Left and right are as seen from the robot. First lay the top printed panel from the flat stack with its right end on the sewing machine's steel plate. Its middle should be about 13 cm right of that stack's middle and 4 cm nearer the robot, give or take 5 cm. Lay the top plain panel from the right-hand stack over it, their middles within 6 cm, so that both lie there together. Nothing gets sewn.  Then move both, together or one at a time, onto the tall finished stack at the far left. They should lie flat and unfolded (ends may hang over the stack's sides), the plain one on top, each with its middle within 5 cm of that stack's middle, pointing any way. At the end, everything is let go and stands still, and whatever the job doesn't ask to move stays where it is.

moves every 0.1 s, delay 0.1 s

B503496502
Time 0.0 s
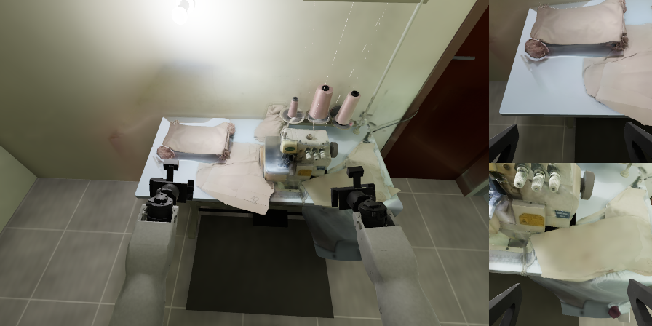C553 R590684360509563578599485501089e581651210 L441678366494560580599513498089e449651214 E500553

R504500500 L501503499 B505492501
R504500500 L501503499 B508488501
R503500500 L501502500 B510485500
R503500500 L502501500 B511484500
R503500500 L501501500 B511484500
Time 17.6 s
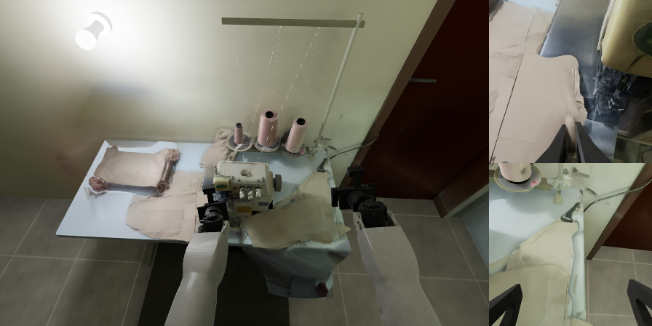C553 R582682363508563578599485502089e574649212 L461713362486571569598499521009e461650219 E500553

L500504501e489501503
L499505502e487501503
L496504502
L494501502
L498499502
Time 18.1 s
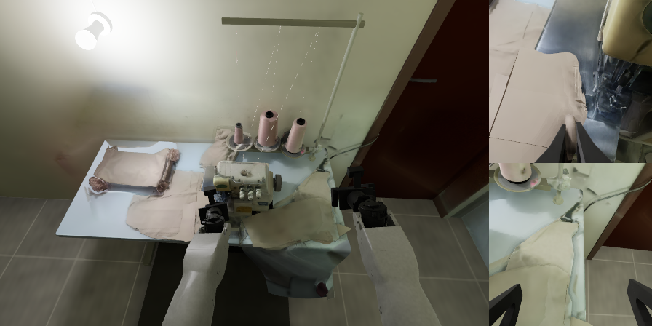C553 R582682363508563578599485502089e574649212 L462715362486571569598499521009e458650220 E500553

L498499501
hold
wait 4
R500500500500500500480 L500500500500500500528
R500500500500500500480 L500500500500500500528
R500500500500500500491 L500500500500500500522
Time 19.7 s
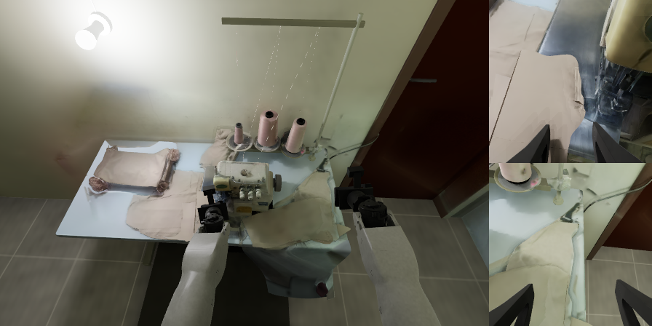C553 R582682363508562578599485502068e574649213 L461713362486570570598499521036e458650218 E500553

R501524507497497503500 L511484473
R502516506498498502500 L510491479
R503515508498497503500 L518497479e498500481
R500521510497494506500 L525496477e500499480
R503525510496495506500 L526493478
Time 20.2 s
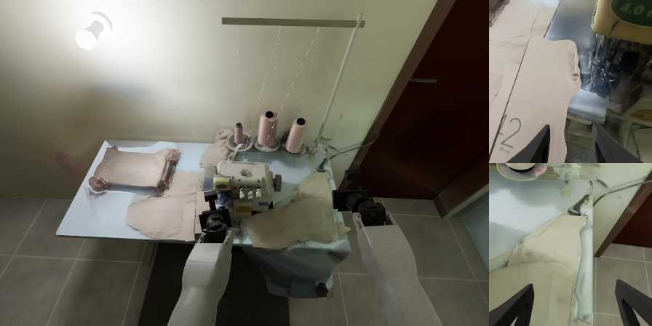C553 R582692365500566575599491507068e576649216 L466708353485570570598499522036e459650209 E500553

R506526511496496504500 L525503480500499500500
R503529512496495505500 L531509485500498500500
R502522511497496504500 L530508490
R504519509 L532512500500498499500e509500509
R502519509 L528517508500495501500e510500520
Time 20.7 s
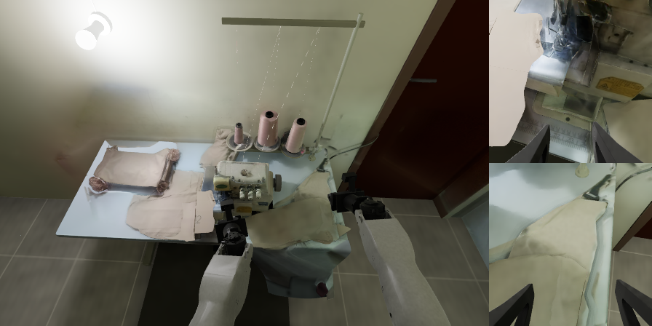C553 R583705370489570570599500515068e581647225 L480709346484570570597498524036e464649204 E500553

R500515505e500499509 L515512509e501501519
R500512504 L514506509500498500500
R499505504e500499506 L508502507e496501511
R500512505 L515513507500498500500
R500509504e499499507 L514509506e499500514
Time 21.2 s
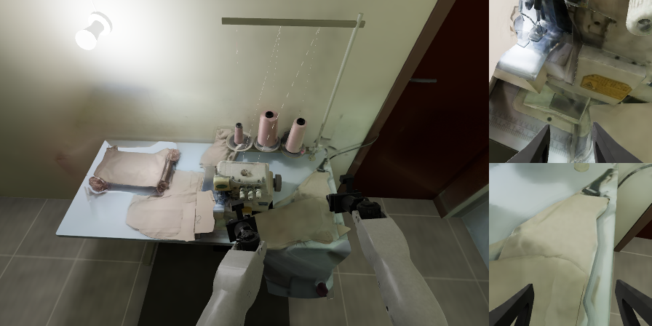C553 R583712372489570570599500516069e581647229 L487715349480570569596499529036e466649211 E500553

R500514505 L517513509500498500500
R500508504e498499507 L513506508e501500516
R500511505 L515510508499498501500
R499517505 L516514511500498501500
R499523504 L516521510500498500500
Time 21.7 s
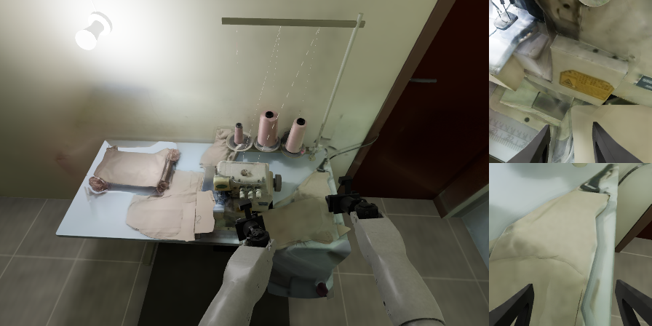C553 R584718374489570571599500515069e581646232 L493721352477570568595499533036e467649218 E500553

R498521503 L515516509
R498511502 L510508506
R498509502 L505507504
R499510502 L503509503500500500500e497499511
R499512501 L504510502e496499512
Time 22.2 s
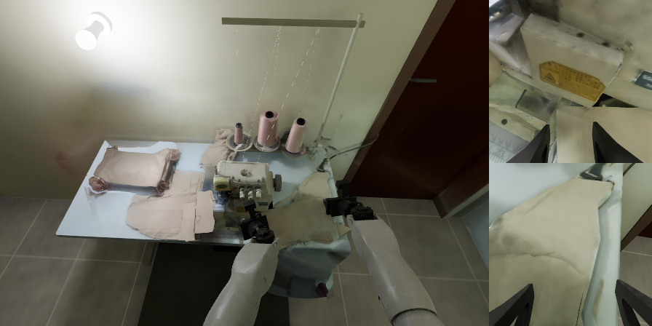C553 R585726375489570571599500515068e579646237 L497728355476570567594498535036e471648225 E500553

R498510501 L502507504
R498508501 L499505504
R498505502 L500504502
R498505501 L501505501
R498506501 L501506501
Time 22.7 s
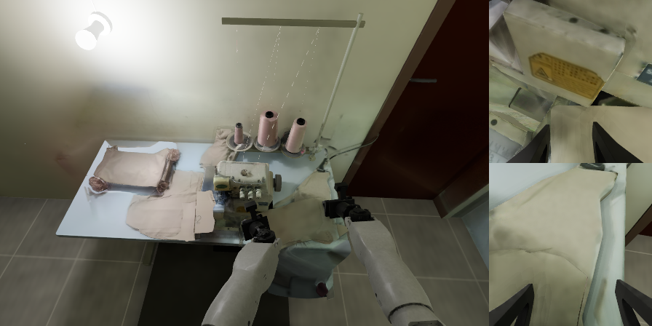C553 R585730375489570571599500515068e578645239 L497732356476570567594499534036e471647229 E500553

R498507500 L502506502
R498504500 L502503502e496500507
R498501501 L503500501e496500505
R498499501 L501498502
R498500501
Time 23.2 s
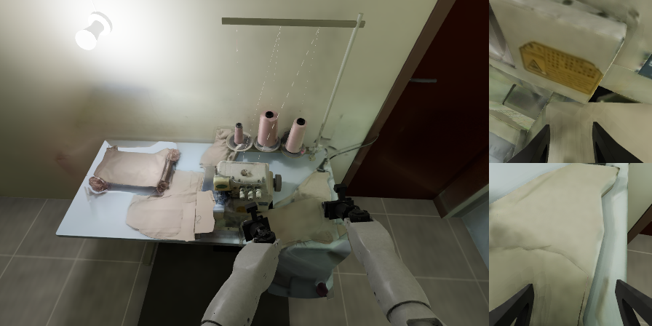C553 R585732374489570570599500515068e578645240 L498734356477571567594498534036e470647231 E500553

hold
R498500501
hold
hold
hold
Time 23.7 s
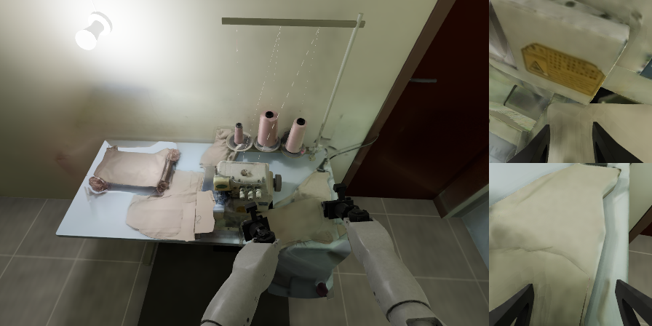C553 R584732375489570571599500515069e578645240 L498734356477570567594498534036e470647231 E500553

hold
R500503499 L500503499
R499505499 L499506499
R499505498 L500505499
R499505498 L501506498
R499506499 L501507498
R500506499 L501507498
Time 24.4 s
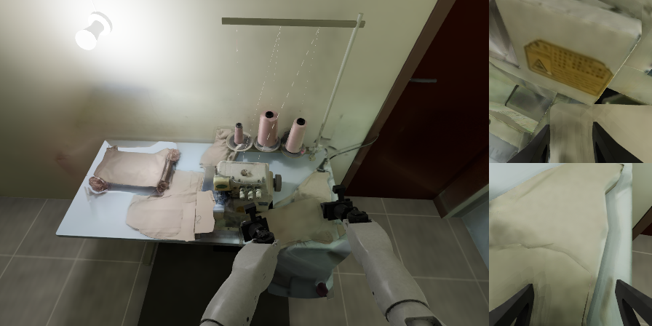C553 R584734374489570571599500515069e577645241 L497736356476570567594499535036e470647231 E500553

R499505499 L501506499
R498505499 L502506499e495500506
R499505499500500501500 L502505499e495500506
R499506498 L500506499
R500506498 L497507499
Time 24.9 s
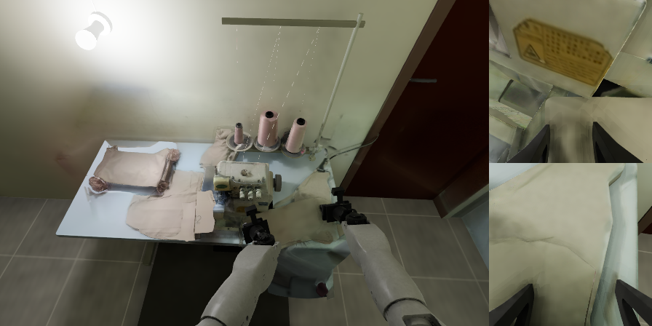C553 R584737374489570571599500515069e577645242 L498738355477570568594498534036e469647233 E500553

R499505499 L498508498
R499506498 L500507499
R499508497 L500508498
R500500500 L500500500500500500500
R500500500500500500500 L500500500
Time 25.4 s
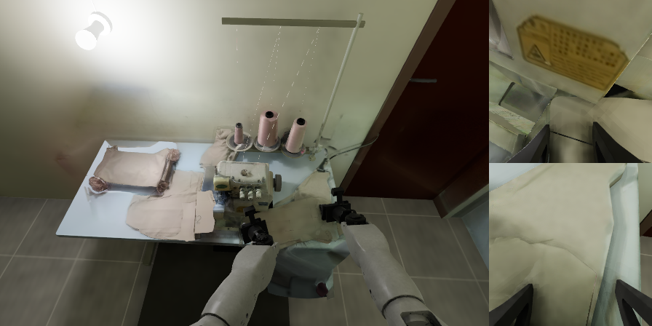C553 R583738375488569572599500515069e576644243 L497740356476569569594498535036e469647234 E500553

L500502499
R500502499 L500502498
R500502498500500500460 L500501499500500500464
R500503499499500500460 L500503499500500500464
R501503499499500500460 L500503499499500500480
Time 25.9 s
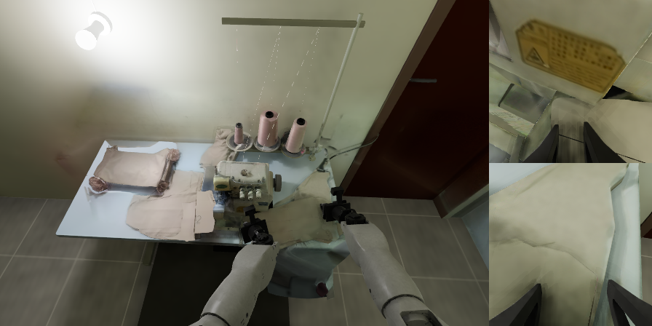C553 R583737375488568572599501516045e576644244 L497740356476569569594498535015e469646235 E500553

R502503498499501500465 L501502499499500500492
R501503497499500500481 L501502499500500500492
R501502498499500500490 L502502498500500499492
R501502497499500500490 L501502498
R501502498499500500490
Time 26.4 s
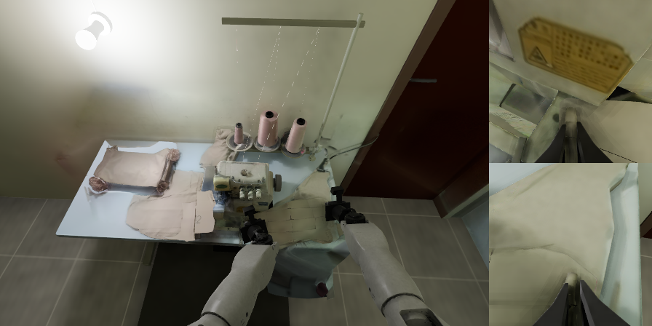C553 R583737376488568572599500516010e576644244 L496740356476569568594498535009e469646235 E500553

R501502498
R500503500
R500504501 L500501500
R500503501
R500500500 L500500500
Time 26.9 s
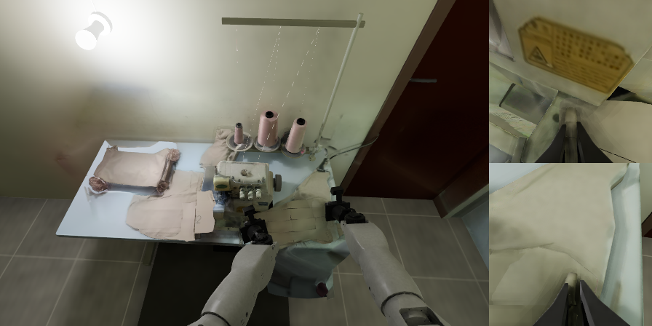C553 R583738376488568572599501516010e576644245 L496740356476569569594498535009e469646235 E500553

R500500500
hold
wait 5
R499498496 L501497497
R499496493 L501493493
R495491483 L500486485
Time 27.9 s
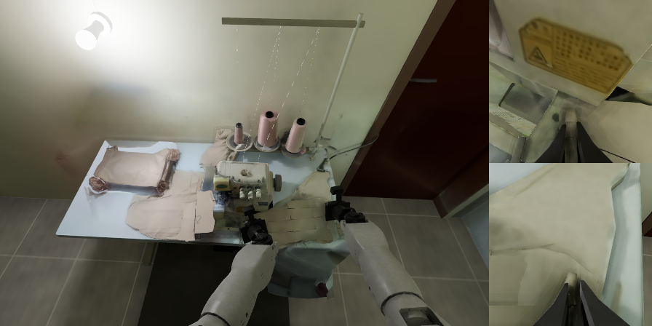C553 R583737375488569572599501516009e576644243 L496739356476569568594497535009e469647233 E500553

R492485477501501500491 L496480481
R482478470501503501491 L492475481500502501492
R477475467500505501491 L490473482500504501492
R466470466501505501491 L486470486500505501492
R458468466501506502491 L484469487500505501492
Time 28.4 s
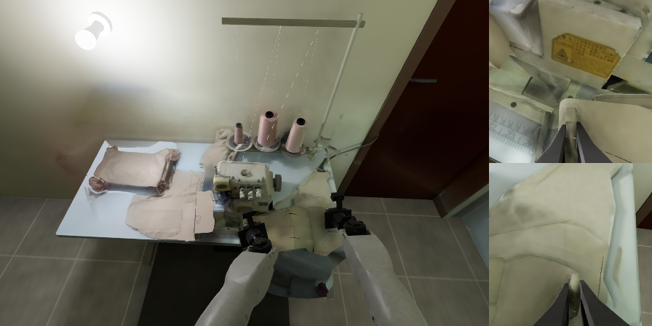C553 R578729362494570571599499510009e573648224 L495728348479570568595498532009e461649220 E500553

R458468466501507502491 L484469488500505501492
R460468467501507502491 L485469488500505501492e487500472
R463467467501506502491 L485469488500504501492e491499471
R464466467501506501491 L486469486500504500492
R467463469501506501491 L489466483500505500492
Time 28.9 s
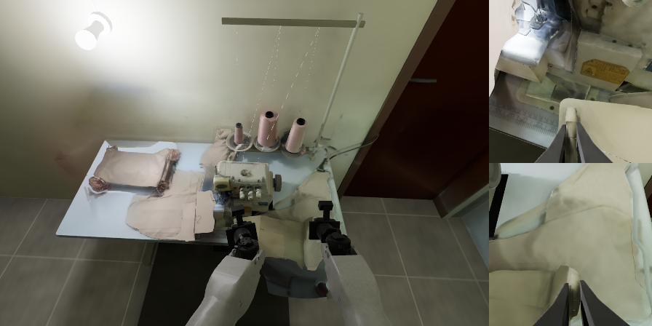C553 R559713345502570571600500498009e559649202 L486713342484570569597499524009e452650208 E500553

R465460471501504502491e482493465 L480462484501504500492e486497471
R468456474501503502491e491493468 L475458483e490496468
R474454476501502501491 L475458479500501501492
R481453477502503500491 L481457478500503500492
R487471486e502496484 L486474487e490496483
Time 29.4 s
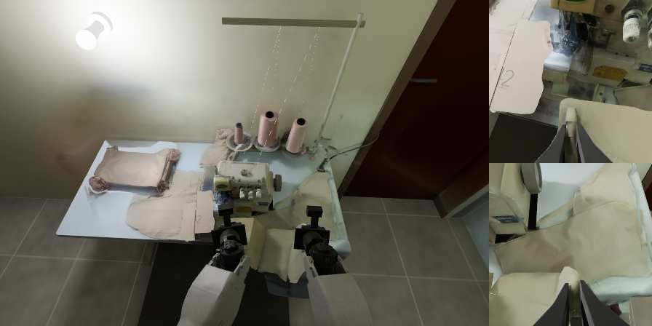C553 R544693331506570571600500492009e551646186 L478693334489571570598498517009e445648195 E500553

R490489495e516500495 L490490497e498498493
R492482491500501500491 L491483492500501501492
R502479494501502498491e510499494 L495481493e494497491
R495484499503500501491e515501499 L496488496e495498494
R494498501e519502503 L497501499e498500499
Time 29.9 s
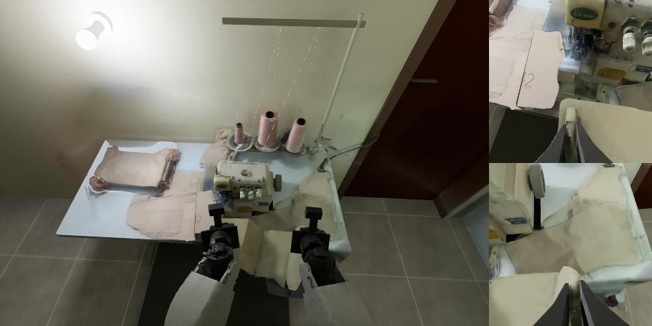C553 R538684326507570571599500490009e552644181 L473683329490570570599499515009e441646189 E500553

R499484494501502499491 L491486494
R496482495e508499497 L491484495e494497493
R492485499502500503491e514501501 L494490497e495498495
R495497501e519502505 Le498500499
R500483494501502499491 L492485494500501500492
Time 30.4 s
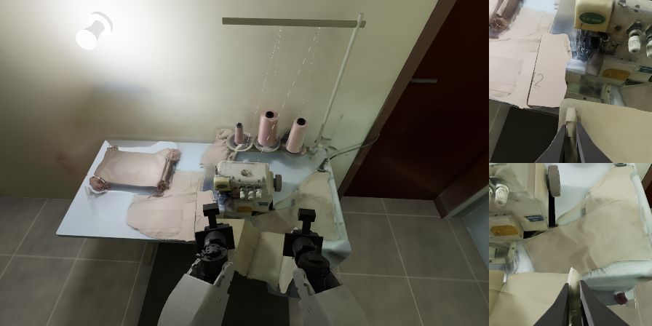C553 R534681322505571570599502490009e558644180 L470680328490570570599499516009e439646186 E500553

R496481496e507500499 L492484494e494497492
R487480496 L490484495
R492491498e510501502 L496494497e498498496
R500489498 L497492496
R500490500 L497493498
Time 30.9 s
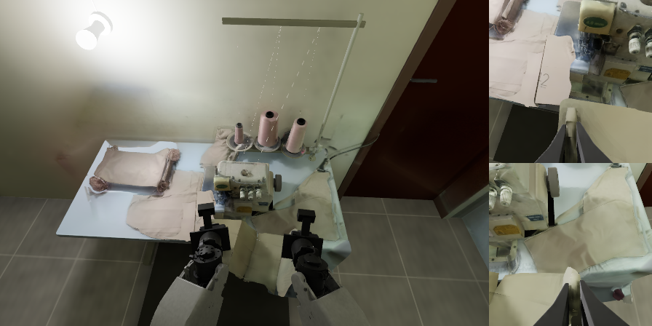C553 R533676320508571570599501488009e561644179 L468675325491571570599499515009e438645184 E500553

R498493501 L497495499
R497496502 L498498500
R499496502 L499499501
R499496502
R500497502
R500498501
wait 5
B503504500
B506508500
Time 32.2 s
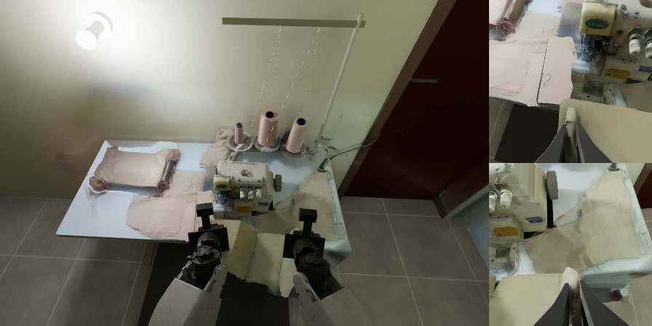C553 R533674320508570571599501488009e562644179 L467674325490570570599499515009e437645184 E500553

B508512500
B510515500
B510516500
B510517500
B510517500
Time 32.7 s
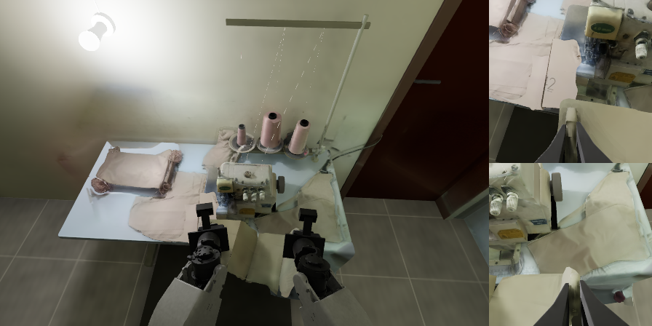C553 R542678318508570571599501488009e571648177 L476677323490570570599499515009e446648182 E500553

B510517500
B511517500
B511517500
B511517500
B510517500
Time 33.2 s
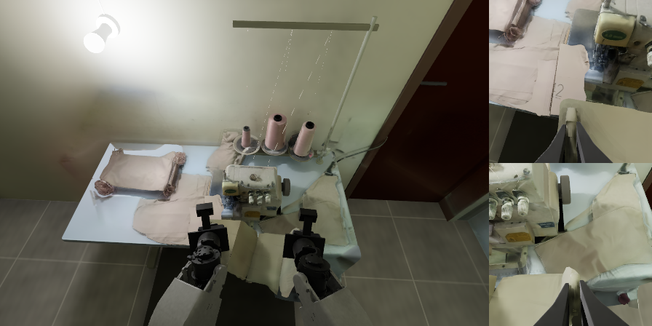C554 R543679316508570571599501488009e573649175 L477679321490570570599499515009e448649179 E500553

B510517500
B510516500
B510516500
B510516500
B510517500
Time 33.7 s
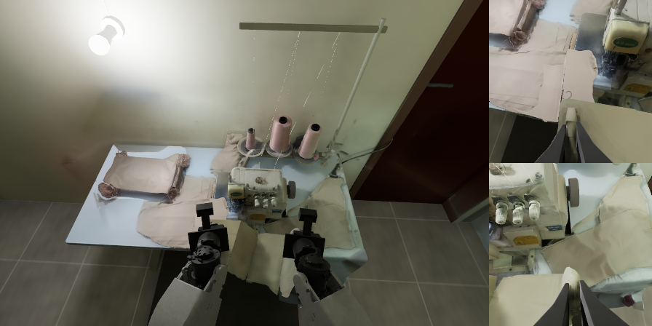C554 R542680316509570571599501487009e571650175 L476680321491570570599499514009e446650181 E500553

B510517500
B510517500
B510517500
B510517500
B511517500
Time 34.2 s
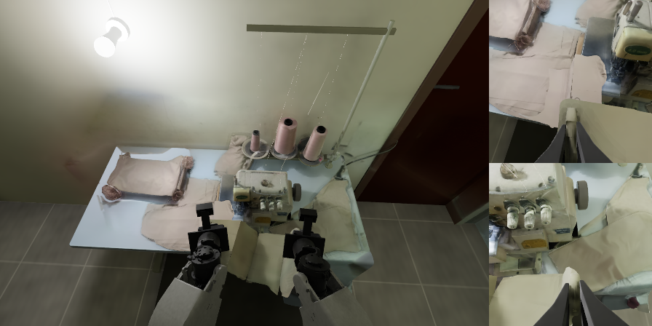C553 R540677314507570571599501489009e571647174 L474677318489570570599499516009e446647177 E500553

B511517500
B511516500
B510516500
B510516500
B510517500
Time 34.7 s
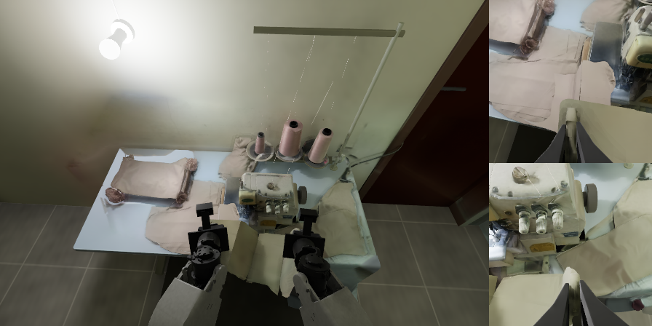C553 R543674314508570571599501488009e573644173 L477674318490570570599499515009e448644177 E500553

B510517500
B510517500
B510517500
B510517500
B510517500
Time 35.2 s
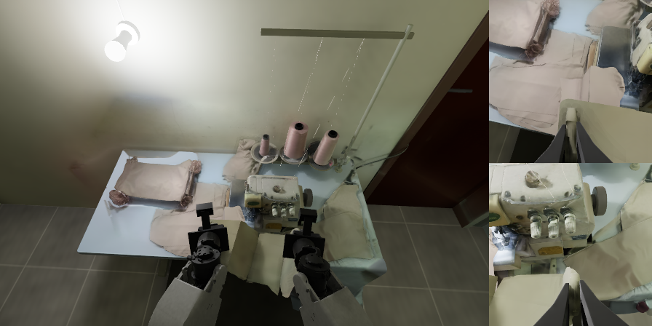C553 R543679316507570571599501489009e574649176 L476679320489570570599499516009e449650179 E500553

B510517500
B510516500
B511516500
B511516500
B511517500
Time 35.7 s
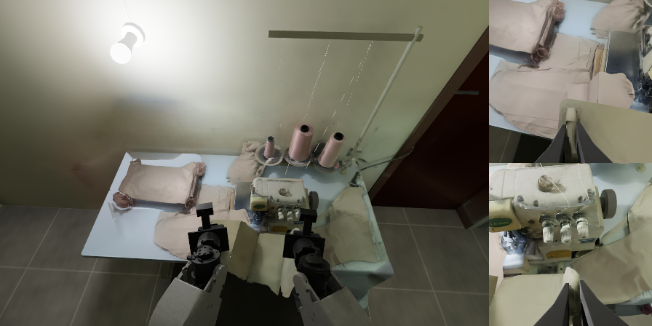C554 R541676318508570571599501488009e570646178 L475675323490570570599499515009e445646182 E500553

B510517500
B510517500
B510517500
B510517500
B510517500
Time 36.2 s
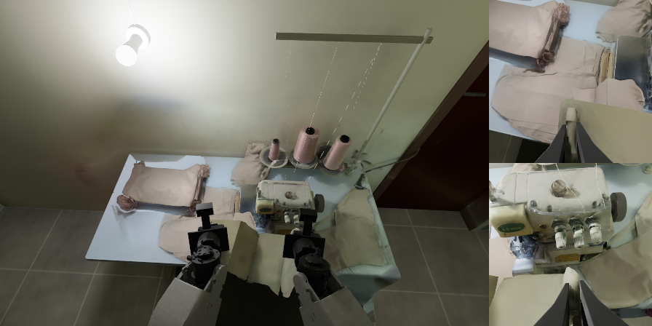C554 R538680319509570571599501487009e566650178 L472679325491570570599499513009e441650184 E500553

B510517500
B510516500
B510516500
B510516500
B510517500
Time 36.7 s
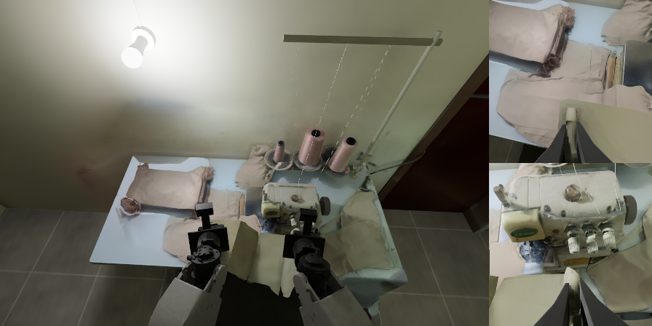C553 R539675320508570571599501488009e568646179 L473675325490570570599499515009e443646184 E500553

B510517500
B511517500
B511517500
B511517500
B510517500
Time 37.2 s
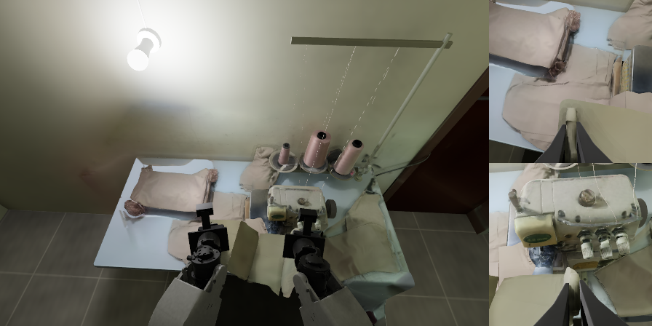C553 R541678317508570571599501488009e571648177 L475678322490570570599499515009e446648181 E500553

B510517500
B510517500
B510516500
B510516500
B510516500
